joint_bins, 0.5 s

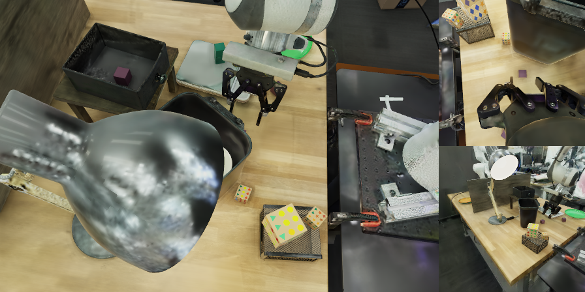R joints -33 19 14 -143 53 146 34, 420 -65 61, 12 50 -86, 97 -25 -1, 62. Camera 439 331 691, 4 -44 -90, -99 -13 2

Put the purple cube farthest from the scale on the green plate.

129 151 138 136 138 144 116 181
